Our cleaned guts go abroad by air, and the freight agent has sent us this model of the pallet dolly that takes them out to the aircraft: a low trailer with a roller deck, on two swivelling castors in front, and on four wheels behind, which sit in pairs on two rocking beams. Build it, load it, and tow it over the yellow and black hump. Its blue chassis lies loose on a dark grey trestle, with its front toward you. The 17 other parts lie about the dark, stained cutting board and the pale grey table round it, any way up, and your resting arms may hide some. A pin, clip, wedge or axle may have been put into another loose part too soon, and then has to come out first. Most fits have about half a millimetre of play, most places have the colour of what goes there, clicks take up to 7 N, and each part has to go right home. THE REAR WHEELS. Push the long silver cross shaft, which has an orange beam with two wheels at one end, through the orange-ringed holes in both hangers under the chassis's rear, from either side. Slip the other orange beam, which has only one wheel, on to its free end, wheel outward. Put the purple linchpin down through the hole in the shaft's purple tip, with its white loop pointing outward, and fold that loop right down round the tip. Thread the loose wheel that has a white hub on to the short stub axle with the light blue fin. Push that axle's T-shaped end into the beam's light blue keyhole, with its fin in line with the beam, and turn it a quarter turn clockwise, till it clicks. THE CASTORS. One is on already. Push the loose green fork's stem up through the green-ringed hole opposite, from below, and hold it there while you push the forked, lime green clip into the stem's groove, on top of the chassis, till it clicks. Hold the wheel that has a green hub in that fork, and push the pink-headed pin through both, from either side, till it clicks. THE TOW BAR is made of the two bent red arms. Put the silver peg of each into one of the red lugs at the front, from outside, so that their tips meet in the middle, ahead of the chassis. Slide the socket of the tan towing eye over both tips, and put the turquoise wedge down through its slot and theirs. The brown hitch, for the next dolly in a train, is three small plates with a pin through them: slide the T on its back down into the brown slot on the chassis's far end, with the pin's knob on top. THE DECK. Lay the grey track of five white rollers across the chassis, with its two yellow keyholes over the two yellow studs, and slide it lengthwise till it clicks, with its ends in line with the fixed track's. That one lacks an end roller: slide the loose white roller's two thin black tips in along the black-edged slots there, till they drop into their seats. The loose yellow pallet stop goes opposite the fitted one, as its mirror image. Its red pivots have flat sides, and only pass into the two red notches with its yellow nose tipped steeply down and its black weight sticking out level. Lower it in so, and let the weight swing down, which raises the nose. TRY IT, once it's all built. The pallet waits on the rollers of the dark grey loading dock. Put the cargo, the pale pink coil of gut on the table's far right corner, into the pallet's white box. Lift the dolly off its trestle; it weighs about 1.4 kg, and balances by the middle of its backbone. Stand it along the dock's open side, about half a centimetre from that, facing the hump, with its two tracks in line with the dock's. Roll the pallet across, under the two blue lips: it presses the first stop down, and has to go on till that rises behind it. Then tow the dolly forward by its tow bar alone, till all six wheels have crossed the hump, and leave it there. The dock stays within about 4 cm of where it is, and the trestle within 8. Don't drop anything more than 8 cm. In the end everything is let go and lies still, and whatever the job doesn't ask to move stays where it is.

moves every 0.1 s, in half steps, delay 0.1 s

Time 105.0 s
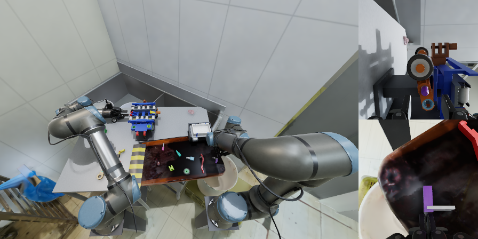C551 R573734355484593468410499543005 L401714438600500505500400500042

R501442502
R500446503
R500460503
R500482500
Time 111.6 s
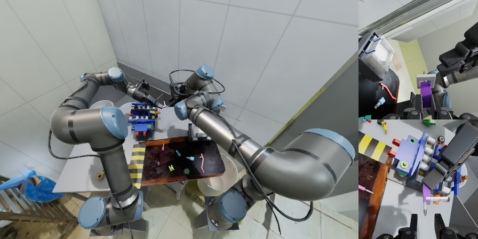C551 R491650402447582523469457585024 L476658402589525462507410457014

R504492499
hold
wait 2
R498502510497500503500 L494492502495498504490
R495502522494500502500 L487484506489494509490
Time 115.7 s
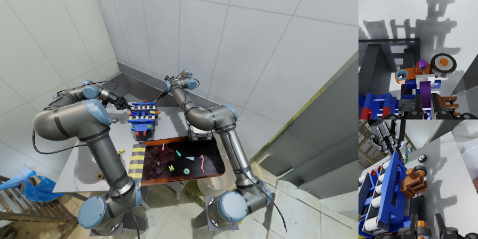C551 R460696462422552465497552586024 L409699439570571505495499600014

L500514500
L500514500
L500512500
L500510500
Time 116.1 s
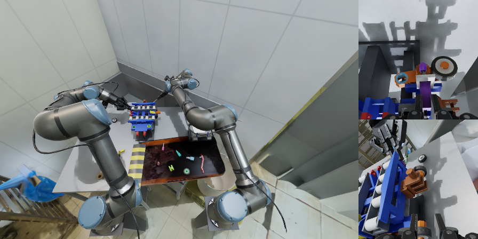C551 R460696462422552465497552586024 L409701439570571504495499600014

L500506500
L500504500
L500504500
L500504500
hold
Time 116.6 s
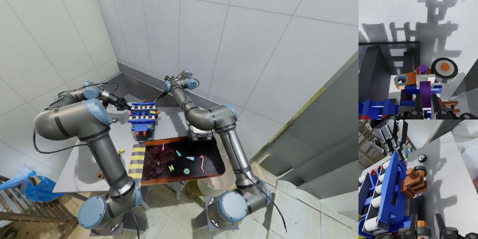C551 R460696462422552465497552586024 L409702439570571504495499600014

hold
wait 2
L500504500
L500506500
L500512500
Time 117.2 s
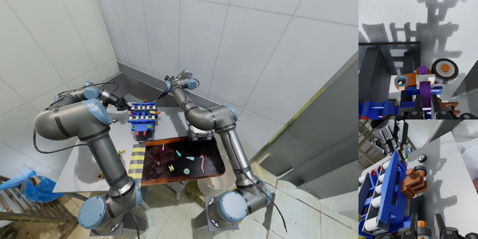C551 R460696462422552465497552586024 L409702439570571504495499600014

L500516500
L500518500
L500516500
L500514500
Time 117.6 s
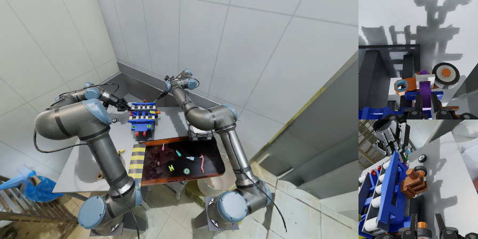C551 R460696462422552465497552586024 L409705439570571504495499600014

L500510500
L500506500
hold
hold
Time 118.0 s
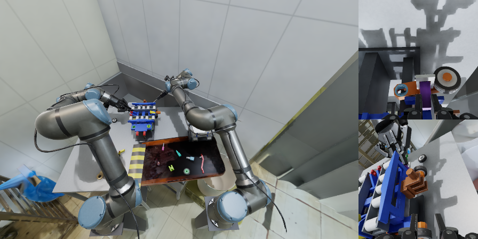C551 R460696462422552465497552586024 L409706439570571504495499600014

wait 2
L500500500
L500500500500500500520
L498500501500500500520
L498500501500500500520
L500498500500500500511
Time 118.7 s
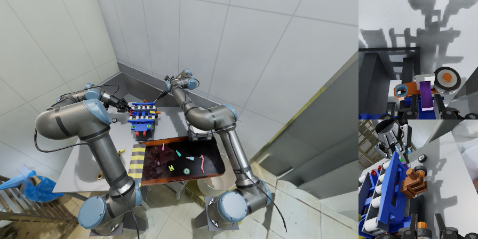C551 R460696462422552465497552586024 L409706439570571504495499600028

L492488499
L482480499
L466464499
L458456498
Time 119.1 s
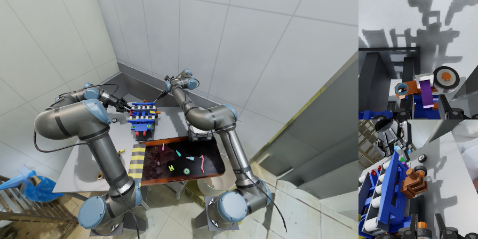C551 R460696462422552465497552586024 L407704439571571504495500600034

L465472498502502499500
L479494499500502497500
L493520501501500494470
L496530501499500493470
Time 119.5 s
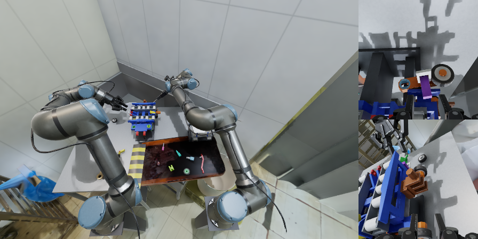C551 R460696462422552465497552586024 L402701439571570504496499600033

L500532500499500493471
L503530500499500496487
L504524502
L503526500
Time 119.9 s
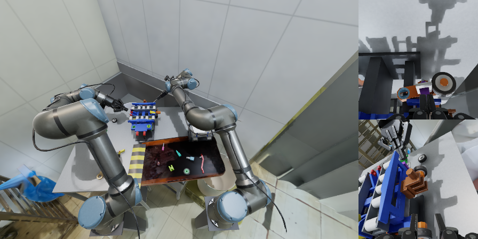C551 R460696462422552465497552586024 L402706439574567504495499600004

L503524500
L502524499
L500524500
L500524500
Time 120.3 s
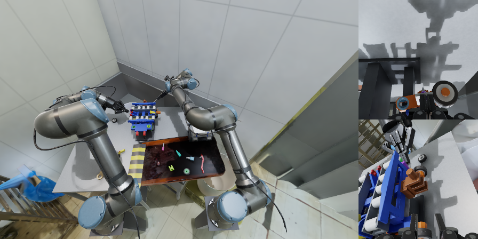C551 R460696462422552465497552586024 L402710439574567504495500600004

L501526502
L503526500
L506524501
L507524499
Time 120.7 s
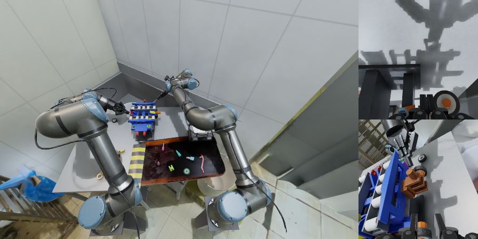C551 R460696462422552465497552586024 L403715439574567504495499600004

L513520500
L517518499
L520512499
L518508501
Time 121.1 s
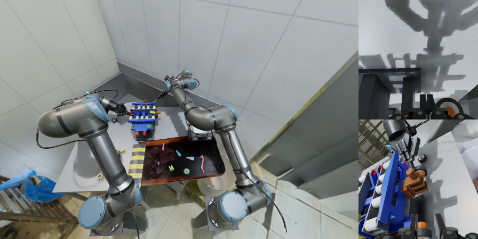C551 R460696462422552465497552586024 L405718439574567504495499600004

L514504502
L511500501
L506500501
hold
